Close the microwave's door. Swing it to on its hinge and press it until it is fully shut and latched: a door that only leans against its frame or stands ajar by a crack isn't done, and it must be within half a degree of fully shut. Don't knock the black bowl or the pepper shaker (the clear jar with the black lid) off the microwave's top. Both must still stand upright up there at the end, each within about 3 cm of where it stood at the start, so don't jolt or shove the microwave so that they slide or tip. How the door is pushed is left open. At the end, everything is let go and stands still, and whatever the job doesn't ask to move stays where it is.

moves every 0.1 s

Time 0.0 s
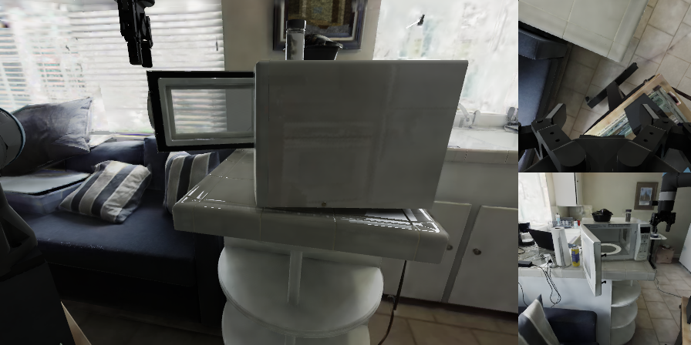C521 R440497394499600499517499402085

R497498510500504500460
R494496520500508499460
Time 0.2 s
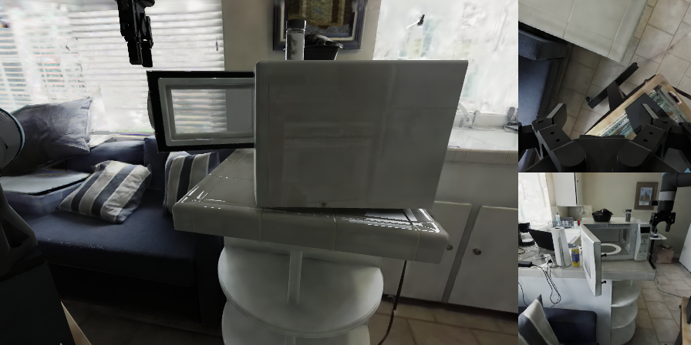C521 R440497396499600499515499401077

R488493541499513499460
R484491553499514498460
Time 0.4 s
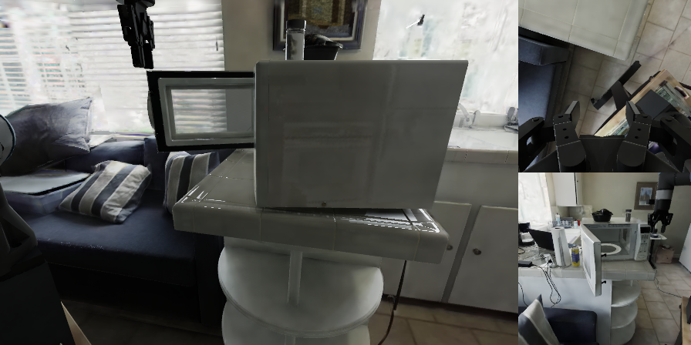C521 R438495403500600498507498400049

R479488567499516498460
R478486570499517498460
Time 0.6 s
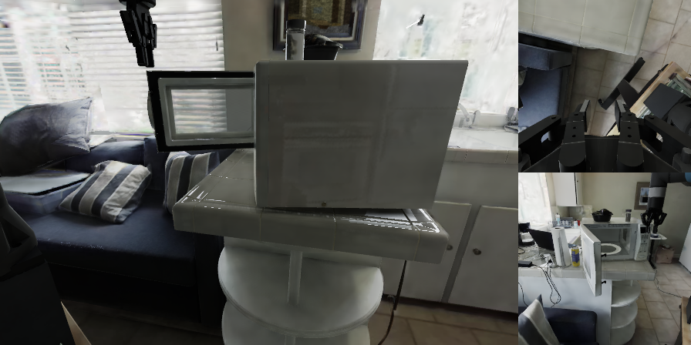C521 R434493415501600498497498400022

R477485574499519498470
R477485573499520498485
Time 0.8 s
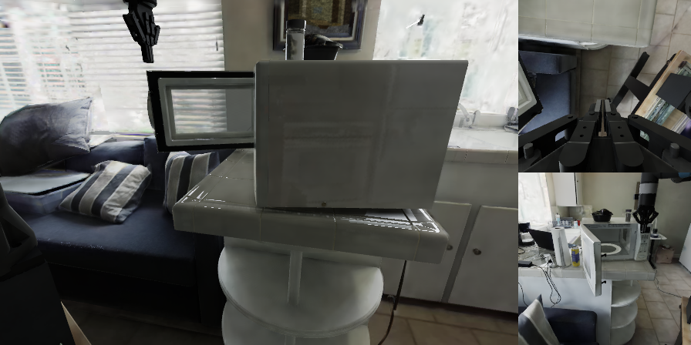C521 R430490429502600497485498401003

R476486573499521498500
R476486573499522498500
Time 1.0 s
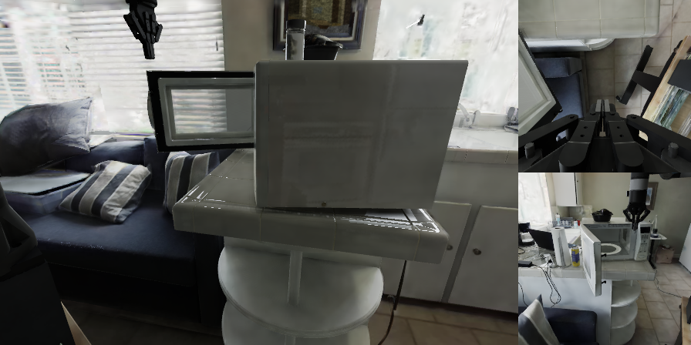C521 R426487442503600497472498404002

R477487573498522498500
R477488573498523498500
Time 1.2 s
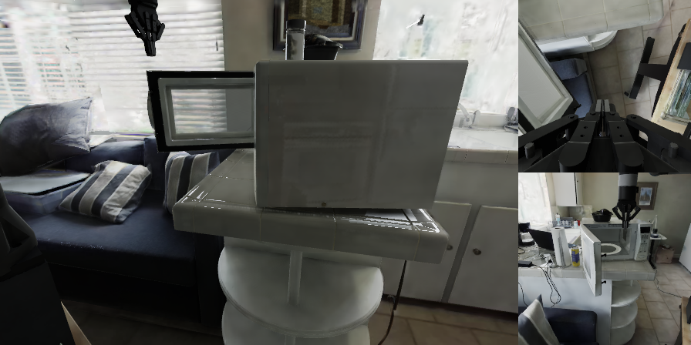C521 R422484456504600495458498409002

R478490573498522498499
R477491574499522498499
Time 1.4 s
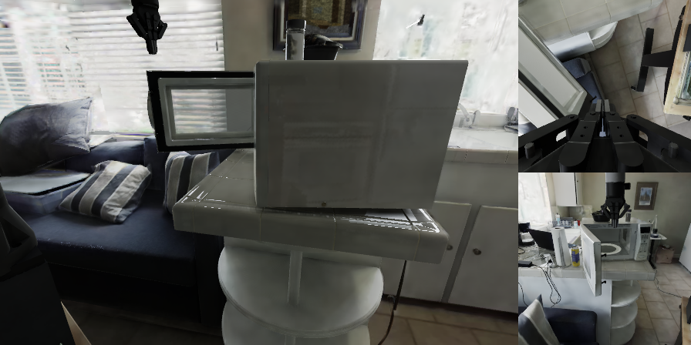C521 R419482469505600494446498416002

R479494574498521498499
R479496574498521498499
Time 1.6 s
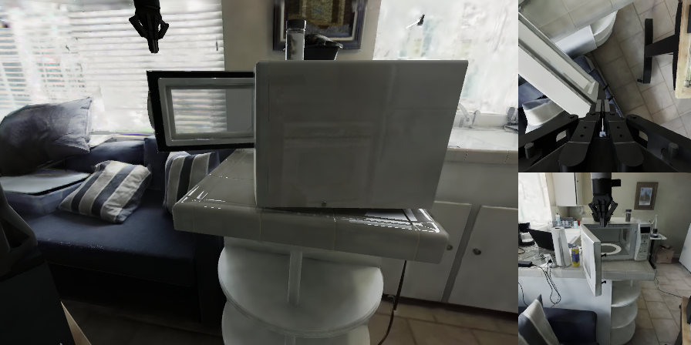C521 R415480483505600493435498424002

R484503567498520498499
R487508561499519498499
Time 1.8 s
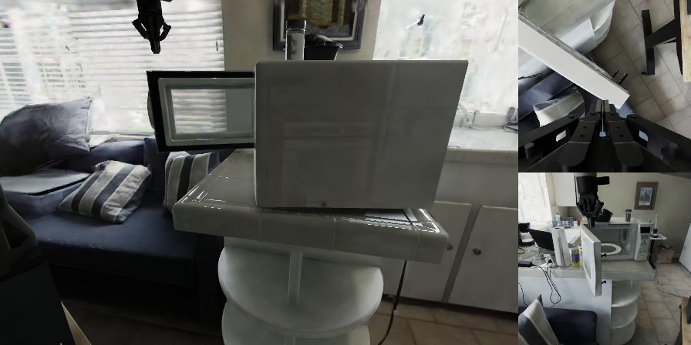C521 R412480495506599492426499433002

R494518547498517498499
R497525539498516498499
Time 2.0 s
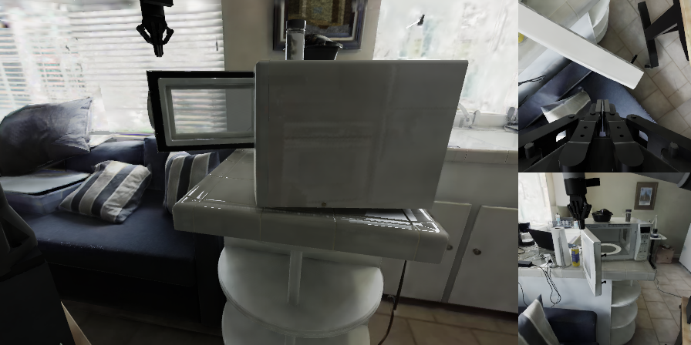C521 R411483504506599491419499441002

R500533522498514498499
R500535512499513499499
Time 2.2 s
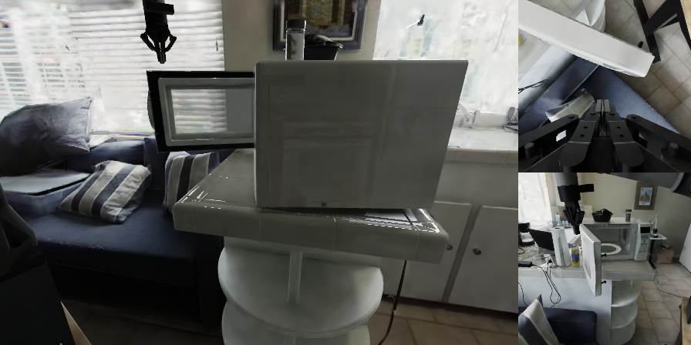C521 R411488508506599490414500448002

R502534494499507499499
R503531484499503500499
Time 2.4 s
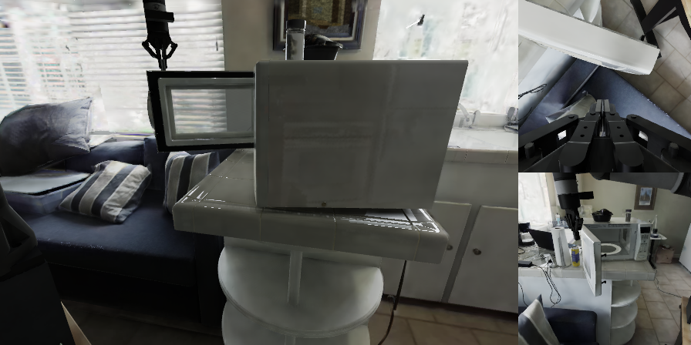C521 R412494507506599489412500452002

R505521473
R506511470
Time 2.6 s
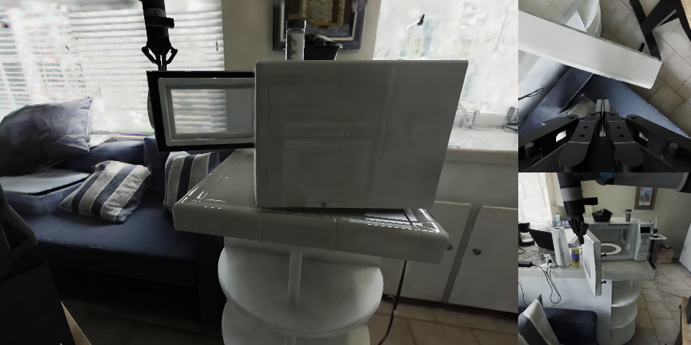C521 R413498502506599488412500452002

R505503466499497499499
R504501464498495499499
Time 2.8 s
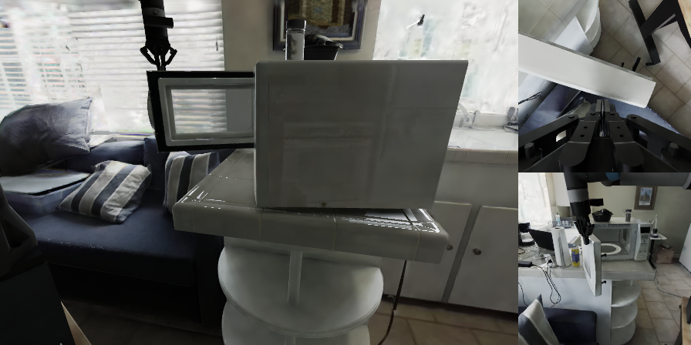C521 R413499497507599488413500451002

R506499453497490498499
R510499443497488498499
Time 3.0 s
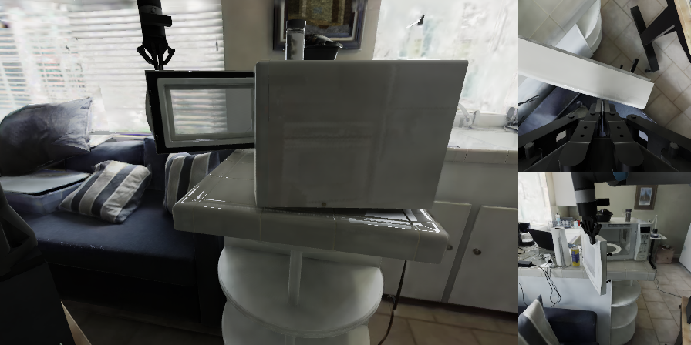C521 R414499488509599487416500445002

R515499434498485499499
R518499434500486500499
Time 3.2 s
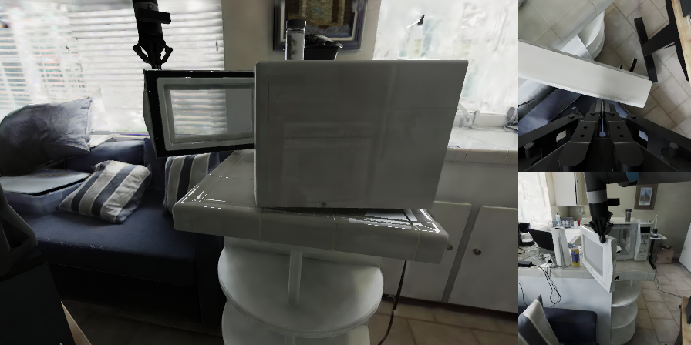C521 R417499477510599486422500438002

R524499434501485501499
R527499436501485501499
